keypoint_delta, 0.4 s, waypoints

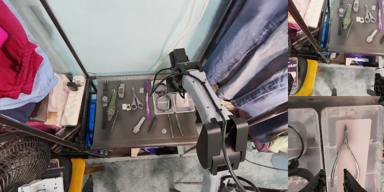R 151 689 350, 9 97 24, 100 -9 2, 23. L -176 454 -23, -8 73 68, 99 0 12, 94. Camera 754, 0 91 41, 100 0 0

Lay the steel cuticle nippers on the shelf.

R519493502487495517496496520 L500500500500500500500500500
